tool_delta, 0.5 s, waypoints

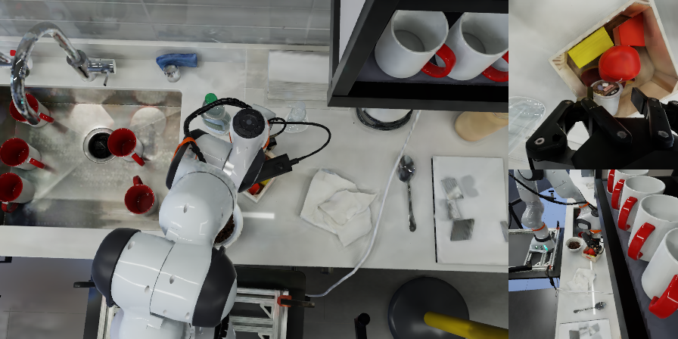R -12 1353 285, 0 100 1, -94 0 -34, 57. Camera 1413, 0 98 18, 100 0 0

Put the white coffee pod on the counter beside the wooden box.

R501505522500500500501
